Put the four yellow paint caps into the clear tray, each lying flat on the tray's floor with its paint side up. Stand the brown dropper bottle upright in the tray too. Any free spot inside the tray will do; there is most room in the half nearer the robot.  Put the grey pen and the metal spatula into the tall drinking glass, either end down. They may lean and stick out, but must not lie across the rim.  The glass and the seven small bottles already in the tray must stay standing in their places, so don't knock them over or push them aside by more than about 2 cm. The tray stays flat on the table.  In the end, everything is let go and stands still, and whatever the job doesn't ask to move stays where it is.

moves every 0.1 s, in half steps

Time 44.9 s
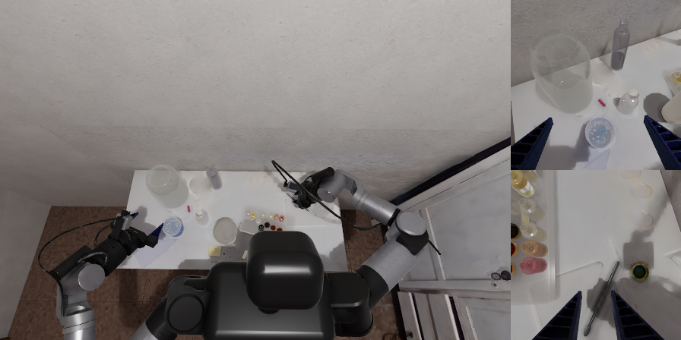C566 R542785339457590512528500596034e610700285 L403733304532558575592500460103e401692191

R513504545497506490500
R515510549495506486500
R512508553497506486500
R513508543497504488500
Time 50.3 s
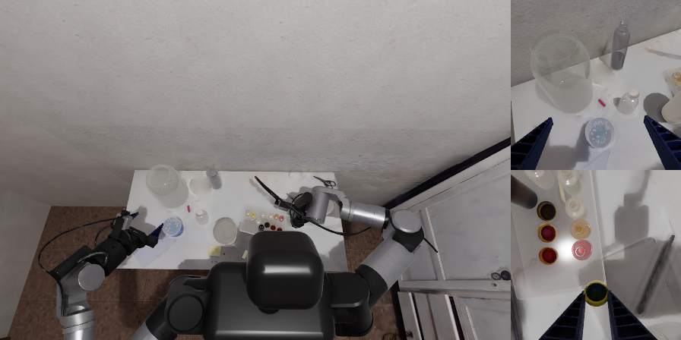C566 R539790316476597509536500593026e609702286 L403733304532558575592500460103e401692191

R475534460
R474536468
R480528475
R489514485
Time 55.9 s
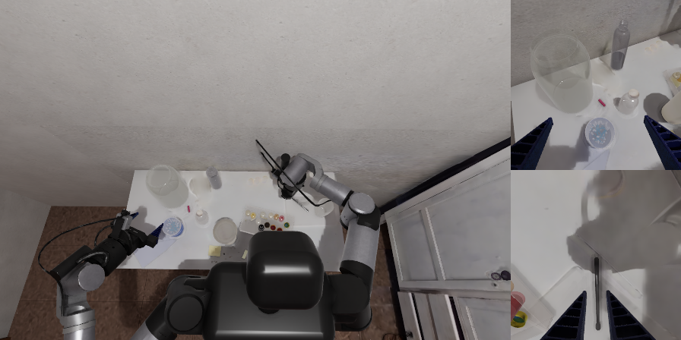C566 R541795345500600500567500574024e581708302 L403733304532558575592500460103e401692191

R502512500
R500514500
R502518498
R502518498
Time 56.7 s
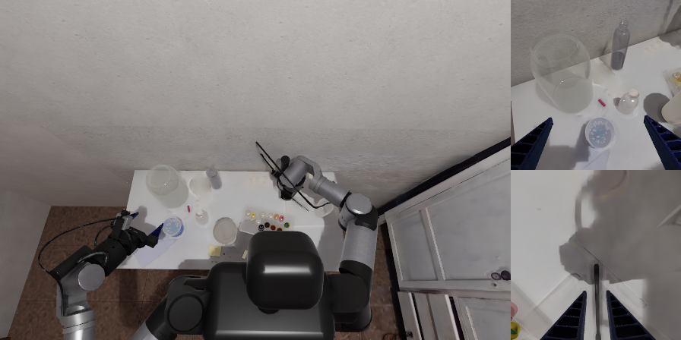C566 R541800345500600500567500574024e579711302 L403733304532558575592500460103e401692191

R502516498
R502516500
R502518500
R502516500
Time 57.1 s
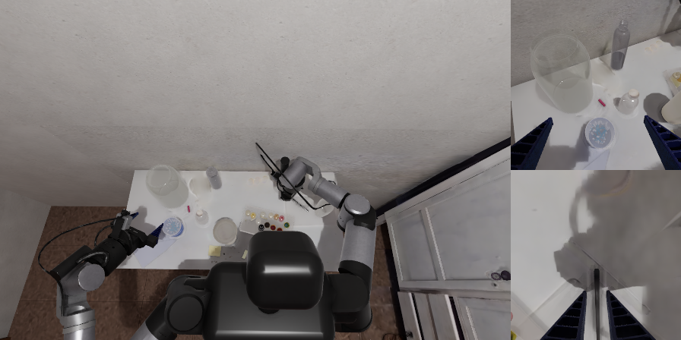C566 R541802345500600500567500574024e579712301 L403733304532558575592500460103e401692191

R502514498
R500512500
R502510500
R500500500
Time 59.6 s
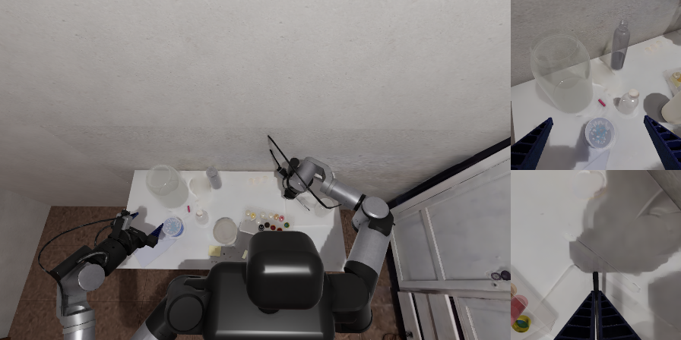C566 R543790345491599511575500566006e593706297 L403733304532558575592500460103e401692191

R515418483525518522494
R522414473527516520494
R526410466527516520494
R535410458527514520494
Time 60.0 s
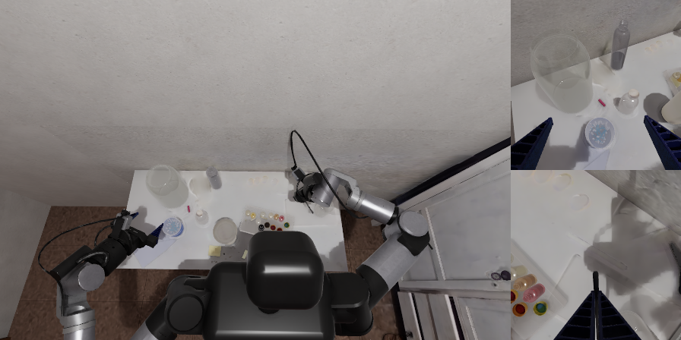C566 R549772340480593531584500554006e612696282 L403733304532558575592500460103e401692191

R541412457529512518494e584444391
R548418469531512518494e570436383
R551422483531512518494
R556432504531512516494
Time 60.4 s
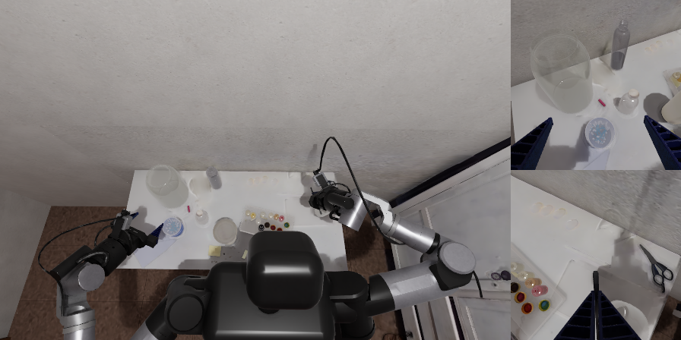C566 R559755336472580553589501546006e625682260 L403733304532558575592500460103e401692191

R555442518533510514494
R541468515525504512494
R522490507515498509494
R514500505512498507494
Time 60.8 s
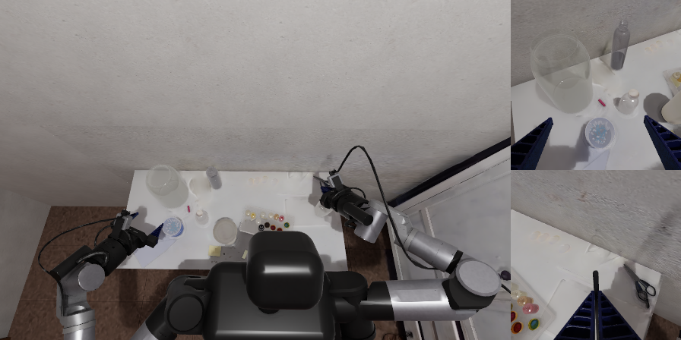C566 R565748339466567567589501545006e625668248 L403733304532558575592500460103e401692191

R516498507512500505494
R514498505510498505494
R508500501
R510508501508498505494
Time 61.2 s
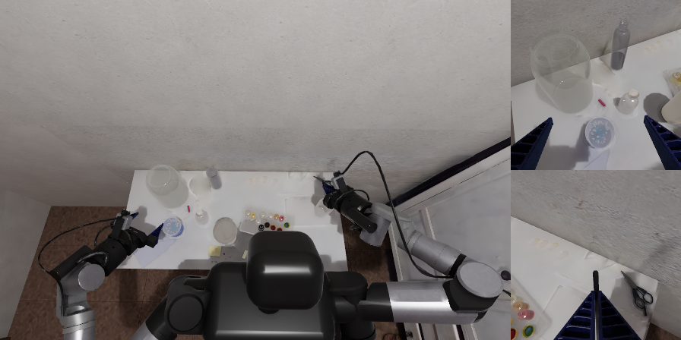C566 R567747340463561571589500546006e625666246 L403733304532558575592500460103e401692191

R506510502514494507494
R506514498508494505494
R504508500
hold
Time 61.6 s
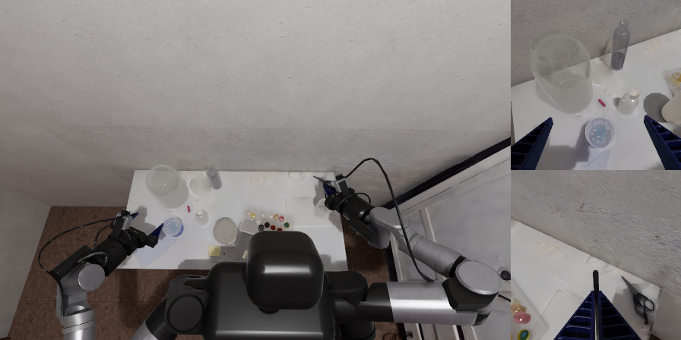C566 R568749340460556572588500548006e625667245 L403733304532558575592500460103e401692191

hold
hold
R504516494508498505494
R507532486514498507494
R512556475519498511494
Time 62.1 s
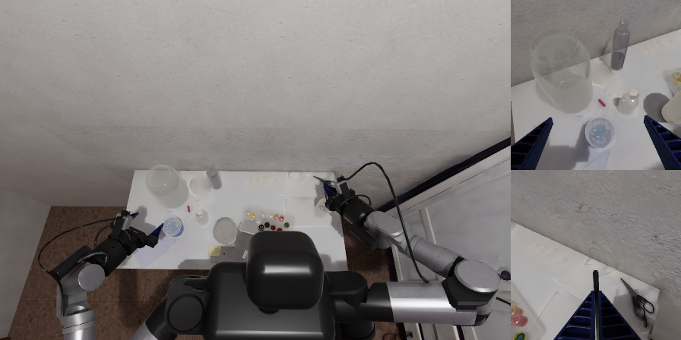C566 R569751340460553575588500548006e626668246 L403733304532558575592500460103e401692191

R512568469523498514494e513548513
R507578460529496518494e515566519
R501582450529494522494e515578521
R491568449523492522494e513570517
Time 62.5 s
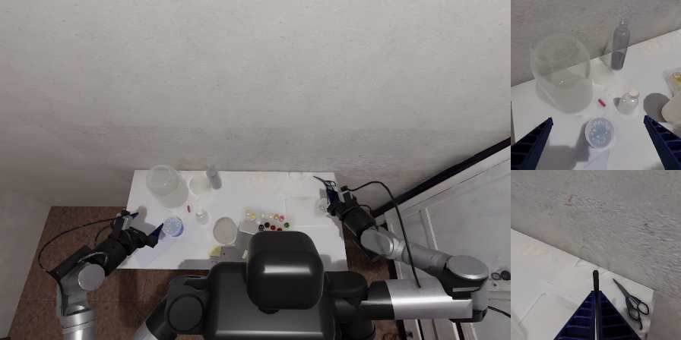C566 R573759339459541582589497546006e627675248 L403733304532558575592500460103e401692191

R487562449519490521494e509568515
R495554460513494515494e505560510
R510542477508500507494
R509522491508502505494
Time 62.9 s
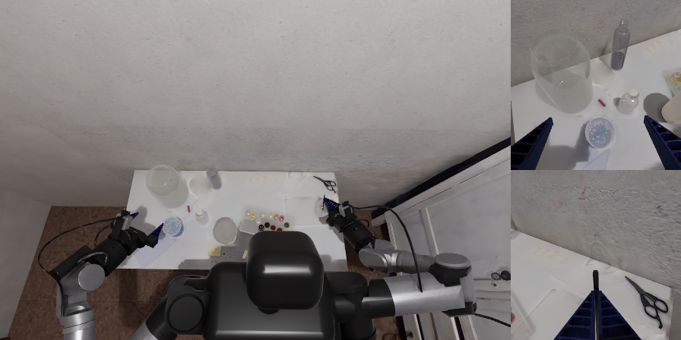C566 R572768333453528583587500549006e628686250 L403733304532558575592500460103e401692191

R507516492
R504514494502500500494
R504512496504500502494
R504516494504500502494
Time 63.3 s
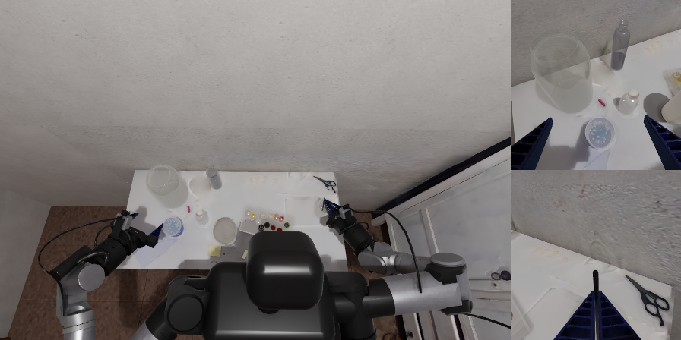C566 R572770332452525584587500549006e628690250 L403733304532558575592500460103e401692191

R505516492504500502494
R505516492504500502494
R504514494504502502494
R502508496
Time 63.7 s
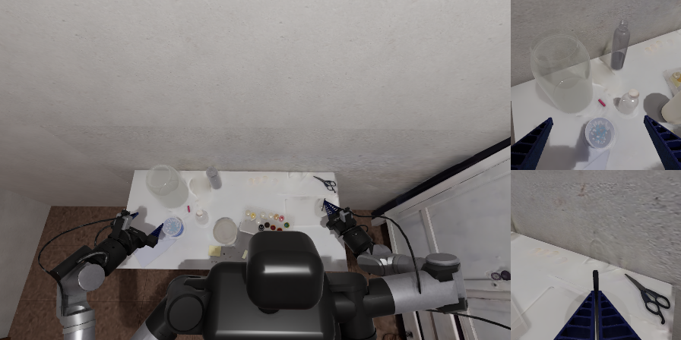C566 R573772331452522585587500549006e628693250 L403733304532558575592500460103e401692191

R502504498
R502500498
hold
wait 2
R500500500500500500518
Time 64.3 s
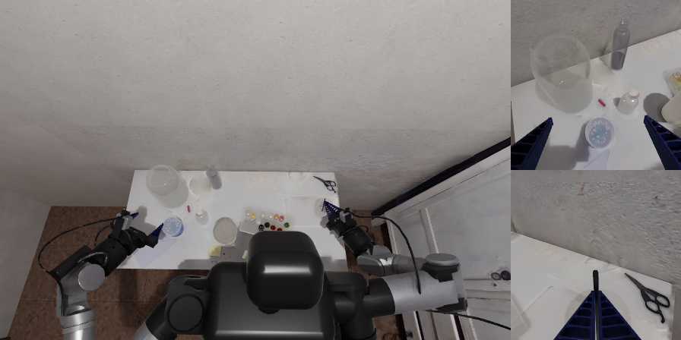C566 R573773331453522585587500549007e628694250 L403733304532558575592500460103e401692191

R500500500500500500518
R500500500500500500513
hold
hold
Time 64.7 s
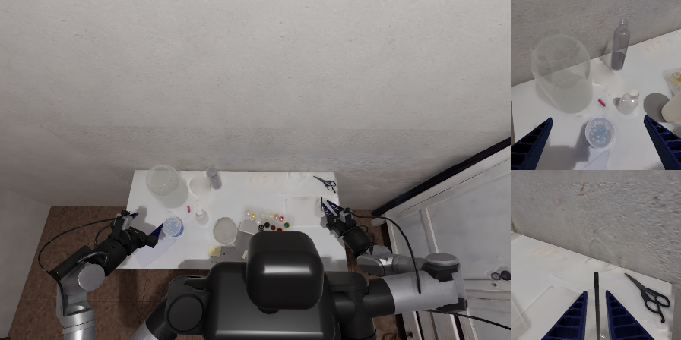C566 R573773331453522585587500549022e628693250 L403733304532558575592500460103e401692191

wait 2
R509490481498498500500
R521480461
R514486441496488496500
R499494430492478495500
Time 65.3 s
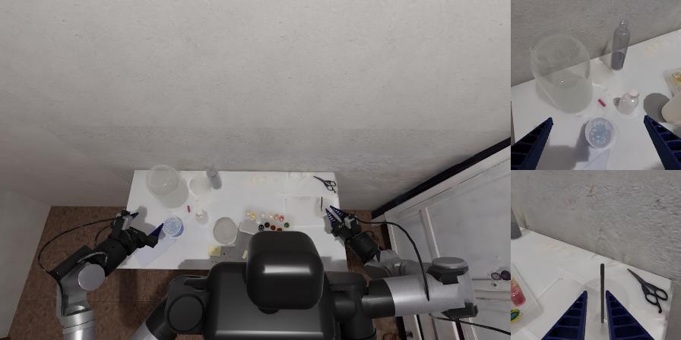C566 R575769322447524581584500555022e629687247 L403733304532558575592500460103e401692191

R500498440492480495500
R490510443492482493500
R480522440494478494500
R474526434492476495500
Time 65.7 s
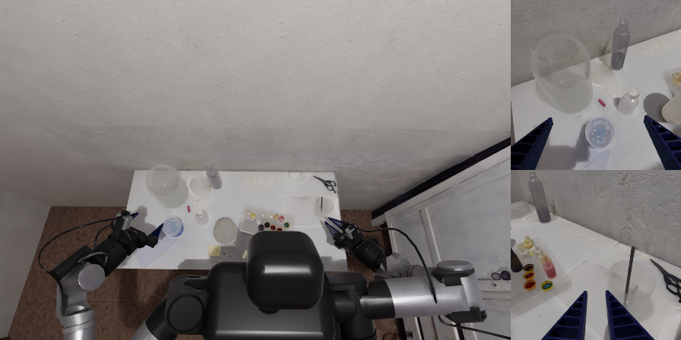C566 R571771309436530571574500567022e629683245 L403733304532558575592500460103e401692191

R478532438491478491500
R478538440491480489500
R478538444491480491500
R476538442491480489500
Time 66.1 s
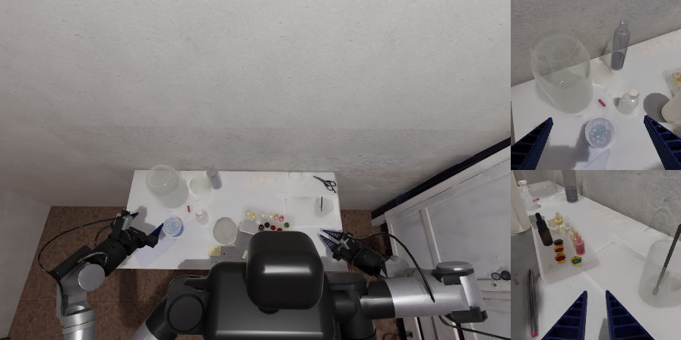C566 R567779297428538558563500578022e629683245 L403733304532558575592500460103e401692191

R478536444491480487500
R474532444491480489500
R474532446491480487500
R473528450491480485500
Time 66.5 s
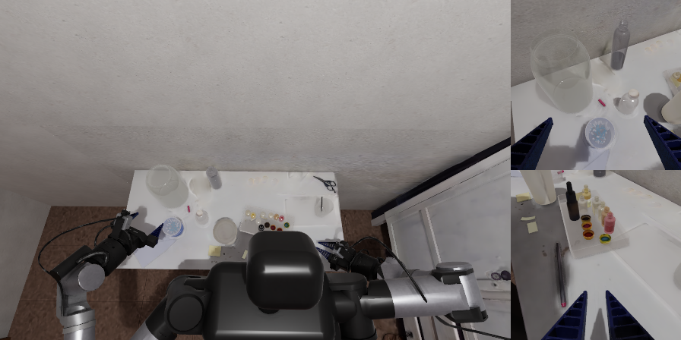C566 R562786285425549544551500586022e629683245 L403733304532558575592500460103e401692191

R475522458493482487500
R486512477496488494500
R487512483496488494500
R485516483497486490500
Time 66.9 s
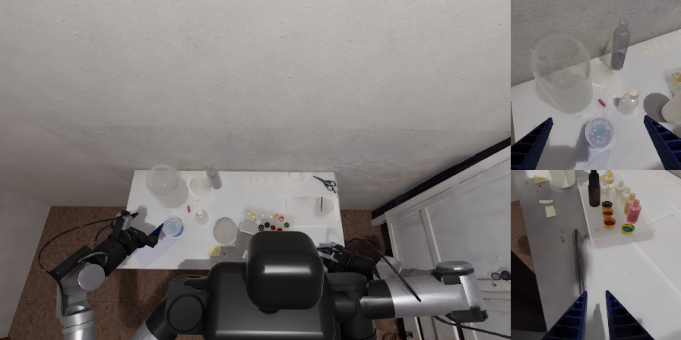C566 R559789279425556535542500591022e629683245 L403733304532558575592500460103e401692191

R483514485497486492500
R485510487496488494500
R491508491498492494500
R490508495498492494500
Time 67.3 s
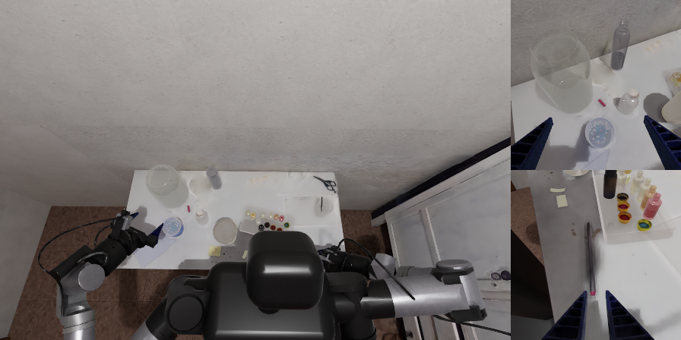C566 R556792276425560528535500594022e629683246 L403733304532558575592500460103e401692191

R490510499498490494500
R488510501498490494500
R490510501498490494500
R492506501498494496500
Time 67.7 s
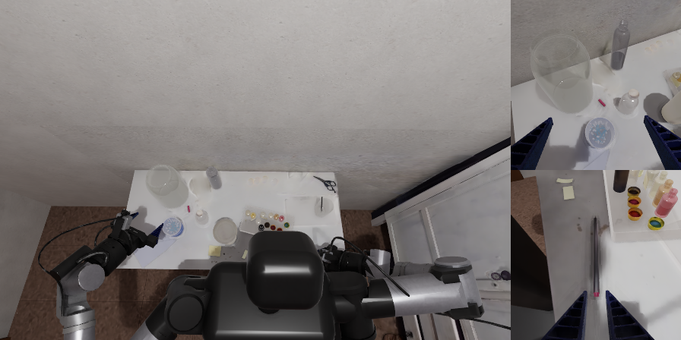C566 R555794276426564522529500596022e629684248 L403733304532558575592500460103e401692191

R496502502
hold
hold
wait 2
R494504502
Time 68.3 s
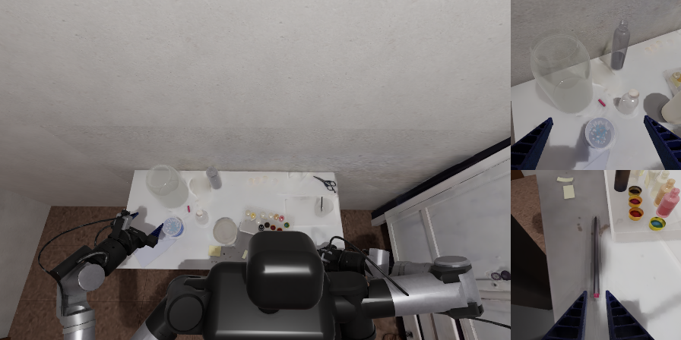C566 R554794276427564521528501596022e628684248 L403733304532558575592500460103e401692191

R490506503
R488506503
R490506503
R488506503
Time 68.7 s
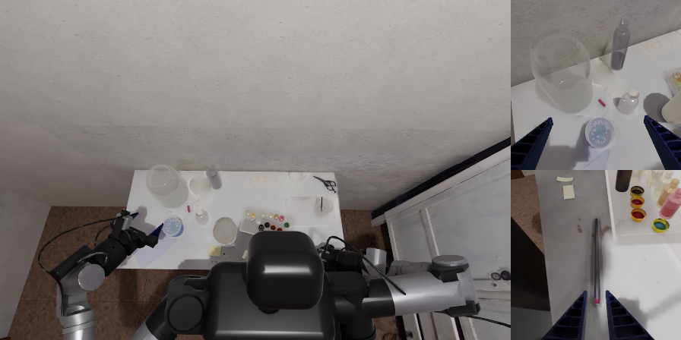C566 R552795277427564521528500596022e629686249 L403733304532558575592500460103e401692191

R488506503
R488506503
R490506503
R490508503
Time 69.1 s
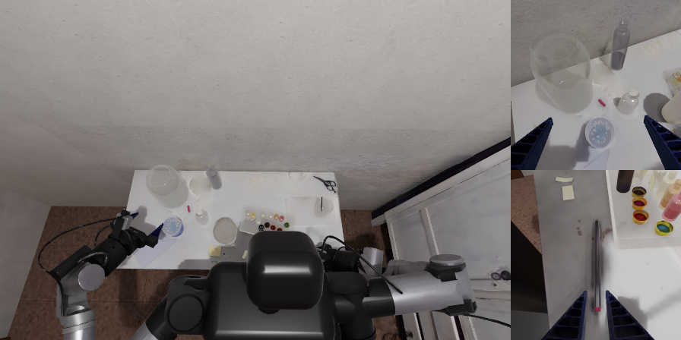C566 R550797277426564521528501596022e629688249 L403733304532558575592500460103e401692191

R490508503
R492510503
R494510504
R494510504
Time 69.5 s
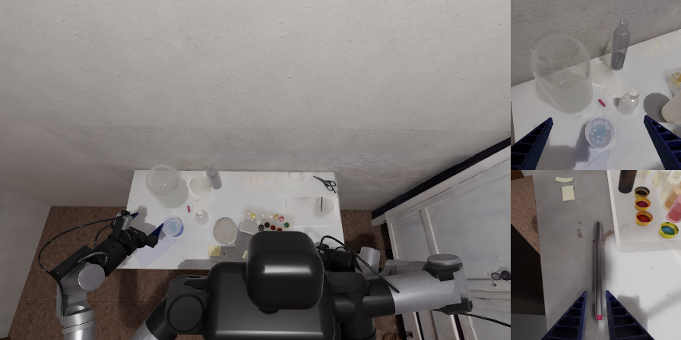C566 R547798277426564521528501596022e628691250 L403733304532558575592500460103e401692191

R492510505
R492510505
R494510504
R494510504
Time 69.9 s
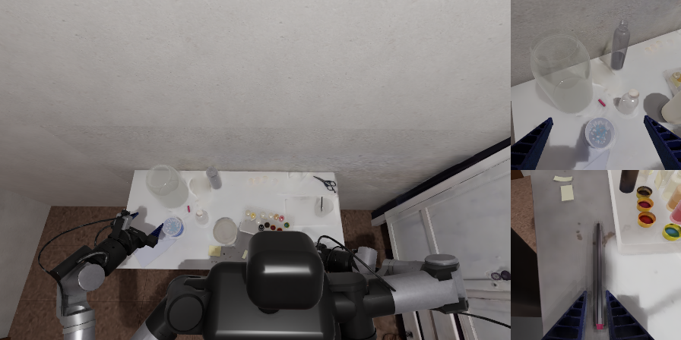C566 R545800278426564521528501596022e628694250 L403733304532558575592500460103e401692191

R494512504
R494512506
R496512506
R498508504
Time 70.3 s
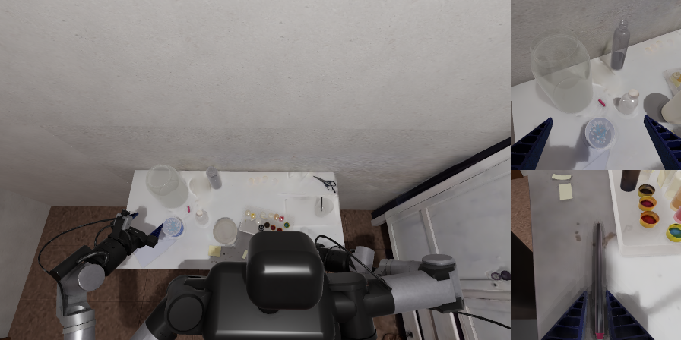C566 R544802278426564521528501596022e628697250 L403733304532558575592500460103e401692191

R500508502
R502508502
R504510502
R504510502
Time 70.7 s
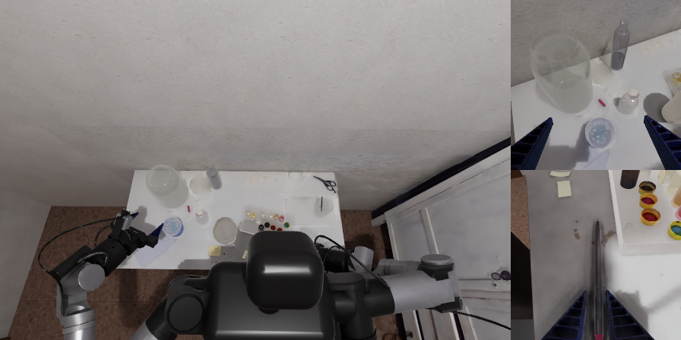C566 R544803279426564521528500596022e628698250 L403733304532558575592500460103e401692191

R502506500
R500500500
hold
hold
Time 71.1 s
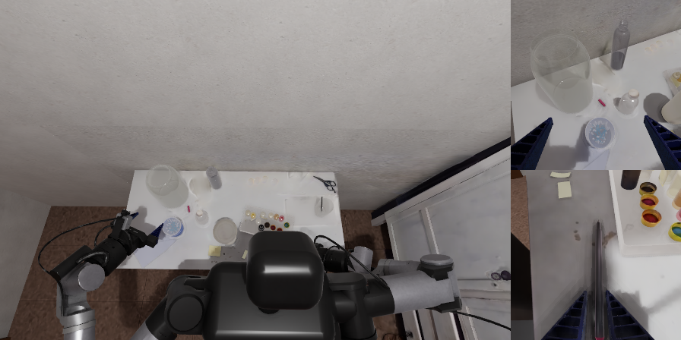C566 R543803279426564521528501596022e628699250 L403733304532558575592500460103e401692191

hold
hold
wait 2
R500500500500500502477
R500500500500500502477
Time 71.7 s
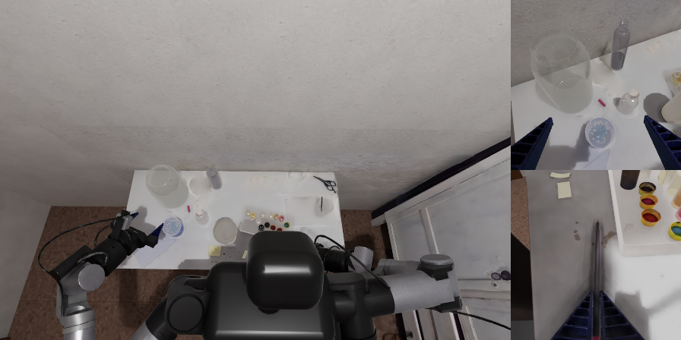C566 R543803279426564521528501596009e628698250 L403733304532558575592500460103e401692191

R500502502502500500490
R500500502500500500492
R500500498500500500492
R500500498500498500492
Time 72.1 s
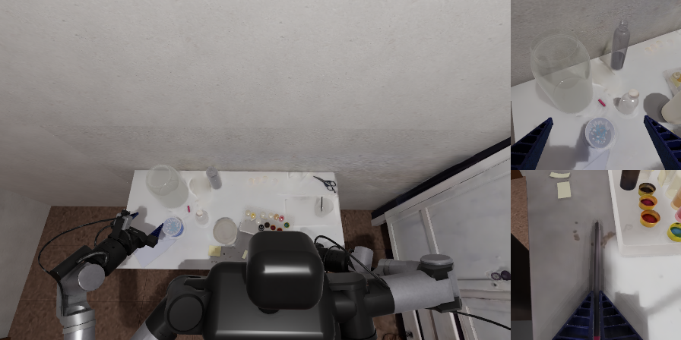C566 R543803279426564521528500596008e628699250 L403733304532558575592500460103e401692191

hold
hold
hold
hold
R500484500500498496492
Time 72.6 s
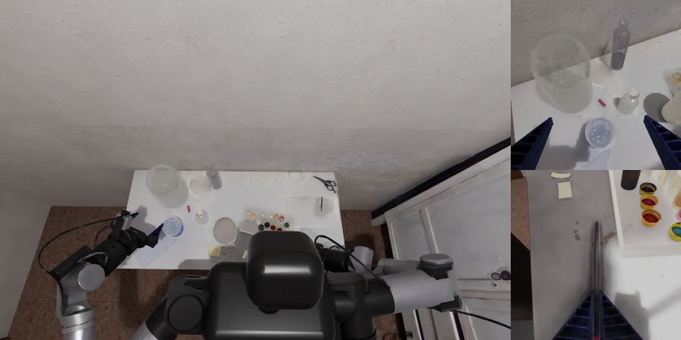C566 R544803278426565521528501596008e628697251 L403733304532558575592500460103e401692191

R502470500498498494492
R487456507497490486492
R481454507494484478493
R473436520496482474492
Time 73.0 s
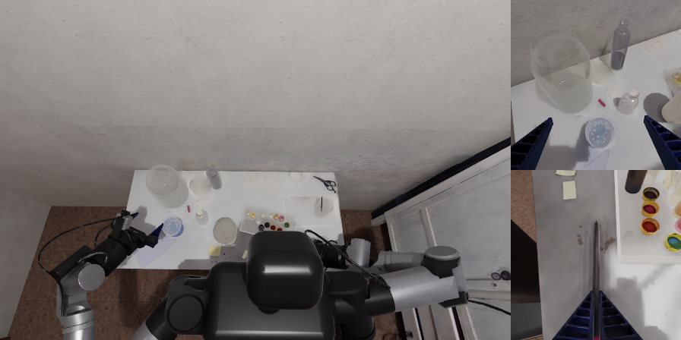C566 R543795280435575513521501598008e627689256 L403733304532558575592500460103e401692191

R474430528496482472493
R487422541498484470493
R503422546498486468492
R520422556498490468492e484466527
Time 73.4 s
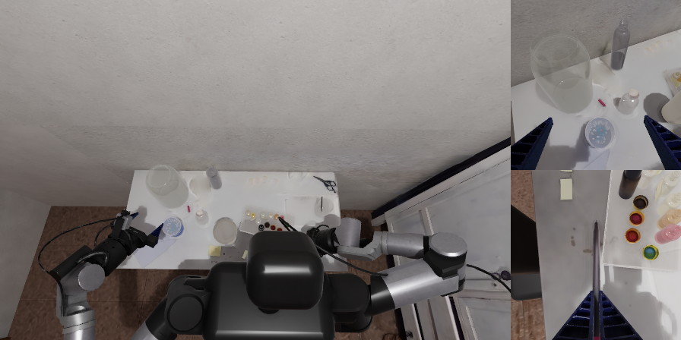C566 R544781287454589504513502599008e624679264 L403733304532558575592500460103e401692191

R530424562500494466493e484474527
R541426567500498466493
R547428567500498468493
R553432570500500468493
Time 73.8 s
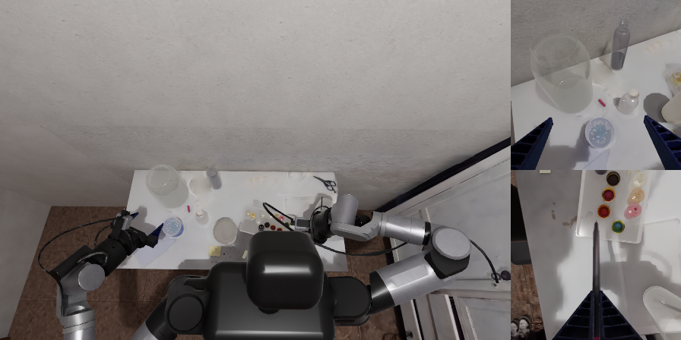C566 R554767299477597501511502599008e620674270 L403733304532558575592500460103e401692191

R555432568500500470493
R557434568500502470492
R560438566500504468493
R556442562498504468493
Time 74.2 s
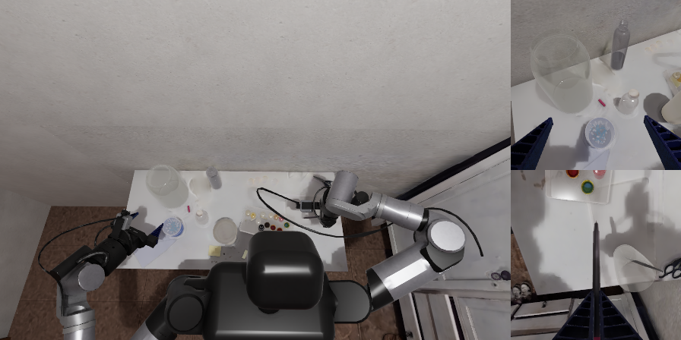C566 R567755312501600499513501599008e614670277 L403733304532558575592500460103e401692191

R556446560496504466493
R543460547496504470493
R532474532498504476493
R525482522499502482493
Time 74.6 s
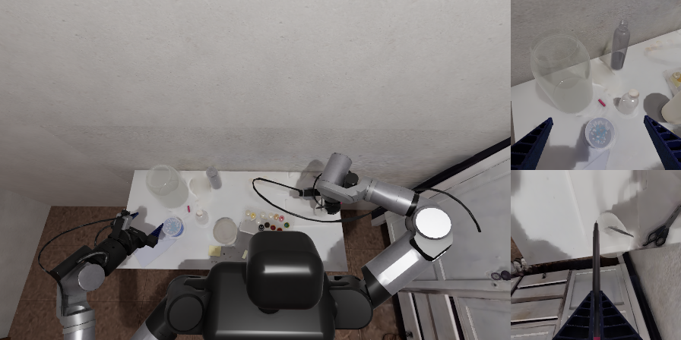C566 R575748320520598497516500599008e605663284 L403733304532558575592500460103e401692191

R519486515499502484493
R511492509499502490493
R510494507499502488493
R512494507497502486493
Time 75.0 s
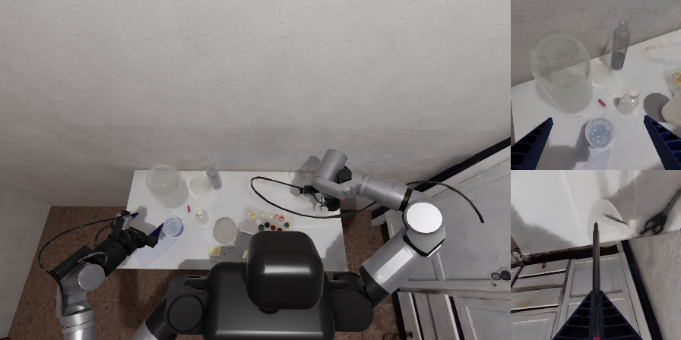C566 R577746322528596495517500599008e600659286 L403733304532558575592500460103e401692191

R511494509497502484493
R513494511497502484493
R508496507499502488493
R506500504499502486493
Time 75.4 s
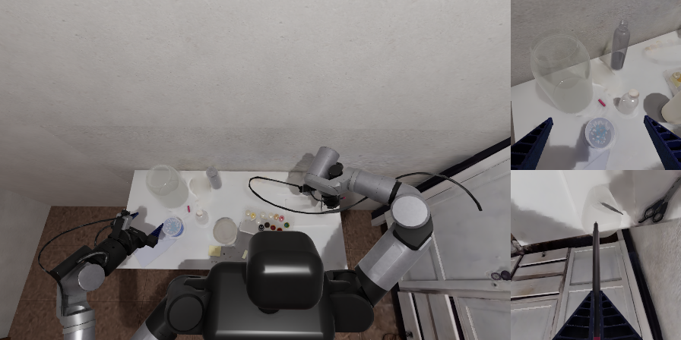C566 R579746323537592493518500598008e593656289 L403733304532558575592500460103e401692191

R506506502497502480493
R504504502497502486493
hold
hold
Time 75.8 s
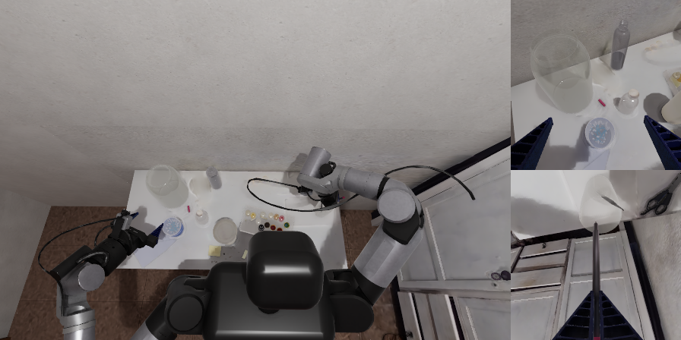C566 R580747324544589491519500598008e587655292 L403733304532558575592500460103e401692191

hold
hold
hold
hold
R500524500
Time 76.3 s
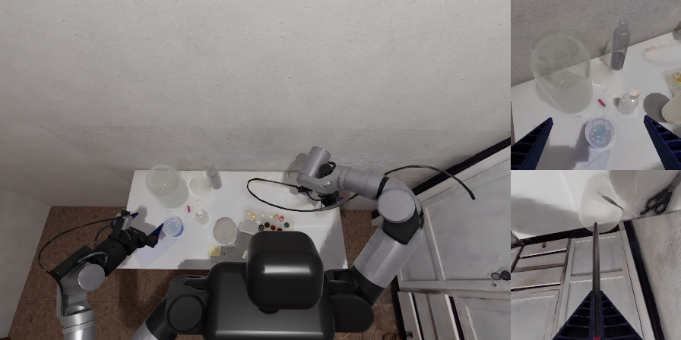C566 R580747324544589491519500598008e587656293 L403733304532558575592500460103e401692191

R498548500
R498568498
R496572500e508562527
R498550500e515556521
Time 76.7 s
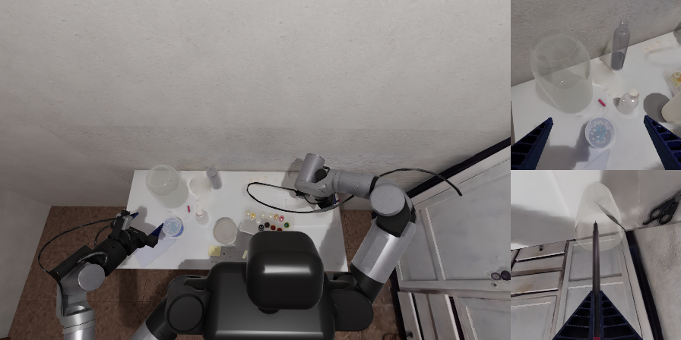C566 R579759324545589491519500598008e586663297 L403733304532558575592500460103e401692191

R492544497
R494542504
R496542500
R498534500
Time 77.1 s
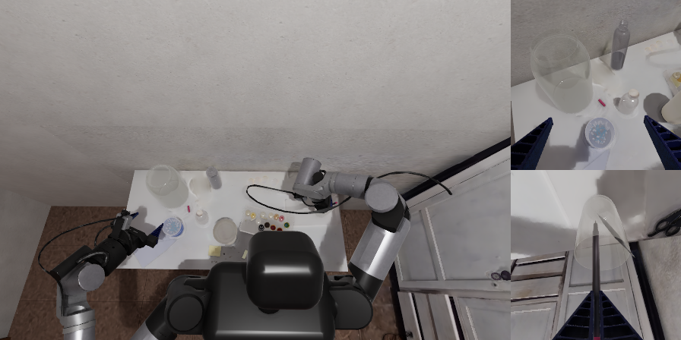C566 R578767324544589491519500598008e586669299 L403733304532558575592500460103e401692191

R498528500
R498522500
R500518502e504522504
R500516502e504520504
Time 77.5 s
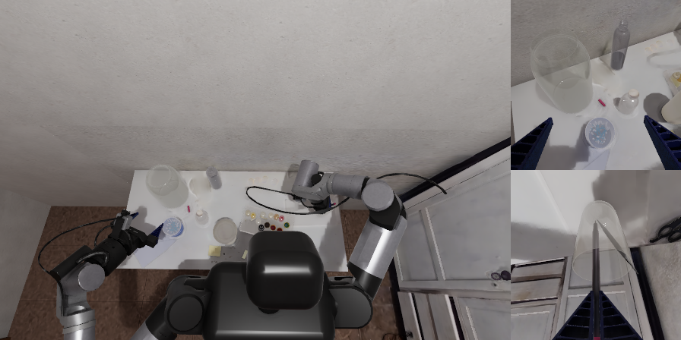C566 R578771324545589491519500598008e585672300 L403733304532558575592500460103e401692191

R498516500
R498516502
R498516502
R500510500
